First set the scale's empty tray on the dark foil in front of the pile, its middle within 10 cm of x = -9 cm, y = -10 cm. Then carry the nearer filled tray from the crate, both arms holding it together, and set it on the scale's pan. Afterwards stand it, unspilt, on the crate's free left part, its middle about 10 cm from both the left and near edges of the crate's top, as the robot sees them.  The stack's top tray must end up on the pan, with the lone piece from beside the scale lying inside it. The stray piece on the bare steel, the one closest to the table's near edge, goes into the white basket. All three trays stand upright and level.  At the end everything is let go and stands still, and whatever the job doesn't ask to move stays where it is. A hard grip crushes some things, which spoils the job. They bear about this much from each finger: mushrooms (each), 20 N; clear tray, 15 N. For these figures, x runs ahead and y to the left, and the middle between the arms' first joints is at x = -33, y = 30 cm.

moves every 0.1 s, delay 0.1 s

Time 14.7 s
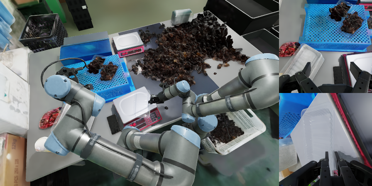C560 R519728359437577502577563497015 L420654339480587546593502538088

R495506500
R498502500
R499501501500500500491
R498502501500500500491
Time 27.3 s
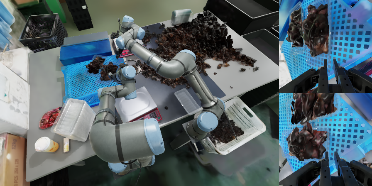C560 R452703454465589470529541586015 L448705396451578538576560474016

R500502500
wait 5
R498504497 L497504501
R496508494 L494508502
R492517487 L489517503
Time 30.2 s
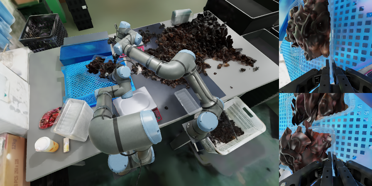C560 R446709447465589470530541586004 L440708398451579538576560474007

R500496499 L500498501
R500498500 L500498501
hold
hold
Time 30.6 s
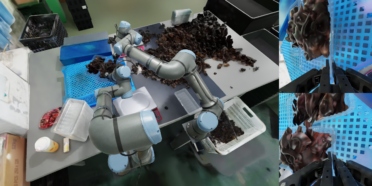C560 R446708447464589471530541586004 L440708399451578538576560474007

hold
hold
R502500497 L503500497
R505500493 L506500494
R513500484 L514501485
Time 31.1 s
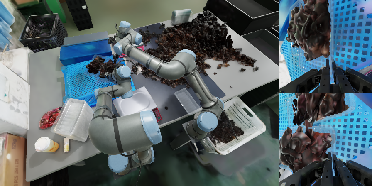C560 R446708446464589471530541586004 L440708398451578538576560475007

R519500478 L519502478
R529500468 L529502467
R534500462 L534503461
R539500456 L540503455
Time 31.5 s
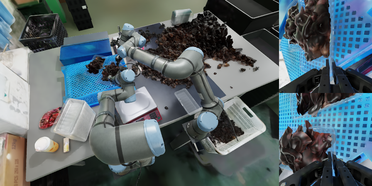C560 R454708437464589470530541586004 L448708390451578538576560475007

R540500455 L541503453
R542501453 L542502452
R543501453 L542503452
R543501453 L541503452
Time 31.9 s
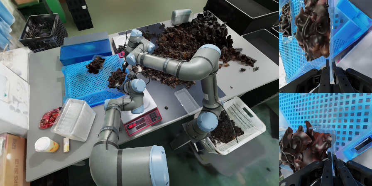C560 R469708421464589470530541586004 L463708373451578538576560475007

R542501453 L542503452
R542503454 L541504452
R542505454 L542507452
R537512459 L537514457
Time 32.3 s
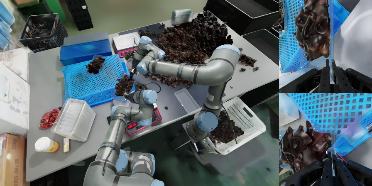C560 R485709403464589470530541586004 L479709356451578538576560475007

R533518463 L533520461
R527527470 L527528468
R525531473 L524532471
R520532479 L518534478
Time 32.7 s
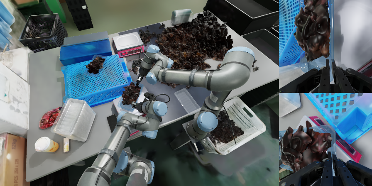C560 R496716390464589470530541586004 L491716343451578539576560475007

R517530482 L515533481
R510525489 L509527488
R506521493 L506522492
R502515498 L501516497
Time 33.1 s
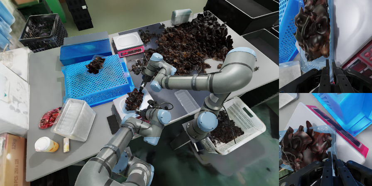C560 R502726384464589471530541586004 L496726337451578539576560475007

R502514499 L500514498
R500508500 L499509499
R500505500 L499505499
R501500501500501500514 L500501498500499500509
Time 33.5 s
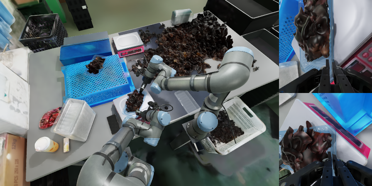C560 R502730384464589471530541586004 L496730337451578539576560475007

R502498501500501500512 L501499497500499500509
R502498501500500500512 L501499497500500501508
R502499501
R503494503 L503495497
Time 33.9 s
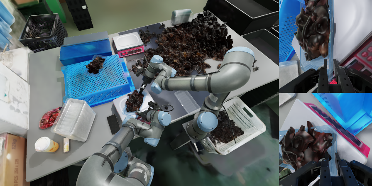C560 R502729384464589471530541586016 L497729336451578539576560475016

R505489505 L506491494
R506484507 L509487493
R506484506 L508487493
R504490504 L505492495
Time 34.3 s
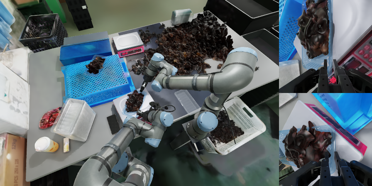C560 R504725385464589471530541586016 L499726334451578539576561475016

R502496502 L502496498
L500501500
L499501500
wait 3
R499504499 L498504500
R498508498 L496507502
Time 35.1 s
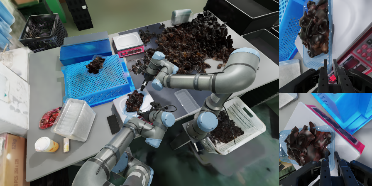C560 R505723386464589471530541586016 L500725333451578539576561475016

R496513496 L493511504
R495515495 L492513506
R495514495 L493513505
R496512496 L494511505
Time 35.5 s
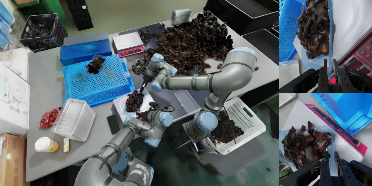C560 R503727385464589471530541586016 L498728335450578539575561475016

R498507498 L497506502
R500503499 L498503501
R500502499500500499491 L500502500499500499491
R499504498500500499491 L499503501499500499491
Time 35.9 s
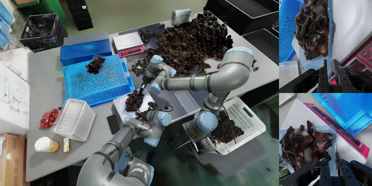C560 R502730384464589471530541586016 L496730336450578539575561475016

R499503499500500500491 L499502501500500500492
hold
R501496499 L500497499
R500492498 L500492499
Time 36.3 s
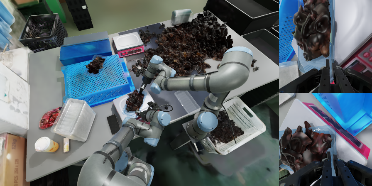C560 R502730384464589471530541586007 L496731336450578539576561475007

R500481498 L500482500
R499474498 L501473501
R499475498 L501475501
R499482498 L501481501
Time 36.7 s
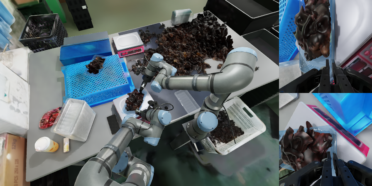C560 R502724383464589471530541586007 L496725336450578538575561475007

R499491498 L501491501
R499495499 L501495502
L500498501
L500498501
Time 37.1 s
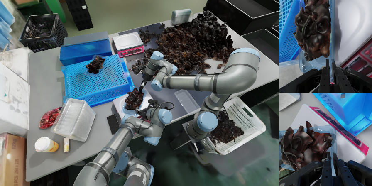C560 R502721383464589471530541586007 L496721336450578538575561475007

L500498501
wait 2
R500495499 L500495501
R500491500 L500491501
R499479501 L499479503
R498471503500501500500 L497471504
R491465507500504500500 L486464509500503499500
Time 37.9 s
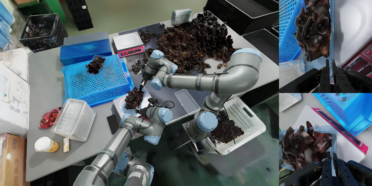C560 R501716383464589471530541586007 L496716337450578538575561475007

R486466511500507500500 L477465512500506499500
R475473517500511500500 L458473520500511500500
R469480521500514500500 L446480526500514500500
R462487523500517500500 L433487530500517500500
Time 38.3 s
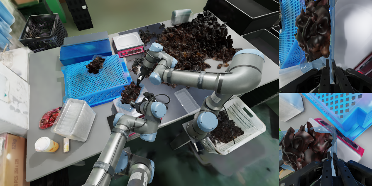C560 R495704388461589474538541583007 L485705342455578543573560468007

R460489523500518500500 L432488531500518500500
R457491521500518500500 L430491531500519500500
R455491519500518500500 L429492531500519500500
R452492515500518500500 L427493528500518500500
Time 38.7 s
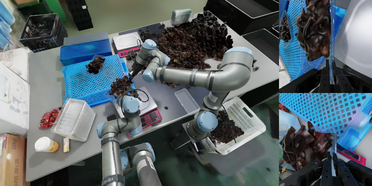C560 R480700395456589484556541572007 L460700354466578552564560452007

R451494513500518500500 L427493527500518501500
R448496509500518500500 L426494525500517500500
R447497507500518500500 L425496524500518500500
R444498503500517500500 L424498520500517499500
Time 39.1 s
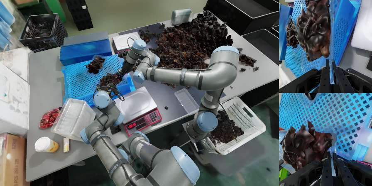C560 R462697400454588494571541558007 L433698363478578559551560439007

R444500500500517500500 L424500519500517500500
R442501498500516499500 L425501517500516500500
R442501497500517499500 L425501517500516500500
R440501497500516500500 L426501517500516500500
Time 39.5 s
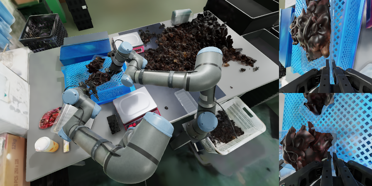C560 R441697399454589504582541541007 L405697370491578562537560430007

R440502496500517500500 L426501518500517500500
R441505496500516500500 L429504517500516500500
R442508495500515500500 L431507516500515499500
R451519494500511500500 L444518510500511499500
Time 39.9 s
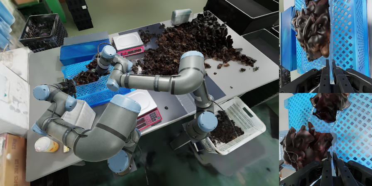C560 R420697398456589513588541523007 L378698376503578562522560423007

R459528493500509500500 L454527505500509499500
R473536492500505499500 L472535499500505500500
R481536493 L480535497
R491530496 L492529496
